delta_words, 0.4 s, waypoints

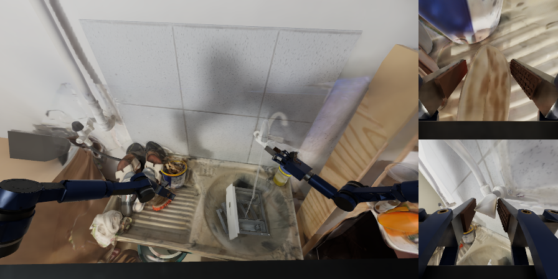R 277 609 553, -62 -1 79, 72 40 57, 34. L -232 939 505, 17 94 30, 87 0 -49, 66. Base. Camera 905, 0 71 71, 100 0 0

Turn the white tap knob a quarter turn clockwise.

R right 1 up 2 away 1 tipnear 23 tipleft 30 close 8 L right 0 close 9 B500500500
